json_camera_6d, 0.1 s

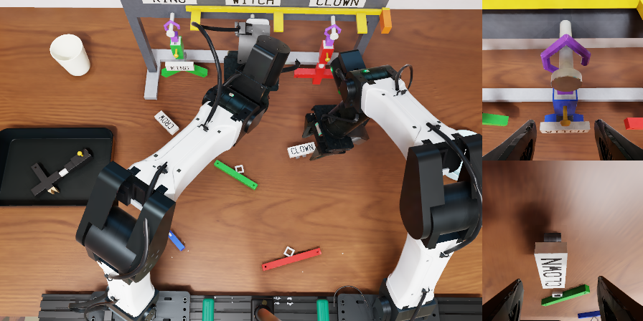R 154 -33 894, -39 41 82, 25 91 -33, 52. L 22 -212 817, 2 -61 79, 100 2 -1, 44. Camera 892, 0 -34 -94
{"right": {"position": [0.154, -0.033, 0.894], "rotation": [0.885, -0.076, 0.459, 0.250, 0.909, -0.332], "gripper": 0.052}, "left": {"position": [0.022, -0.212, 0.817], "rotation": [0.010, -0.790, -0.614, 1.000, 0.024, -0.013], "gripper": 0.044}}

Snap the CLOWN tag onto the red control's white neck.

{"right": {"position": [0.149, -0.029, 0.907], "rotation": [0.891, -0.051, 0.451, 0.226, 0.912, -0.342], "gripper": 0.053}, "left": {"position": [0.022, -0.212, 0.817], "rotation": [0.010, -0.790, -0.614, 1.000, 0.024, -0.013], "gripper": 0.044}}
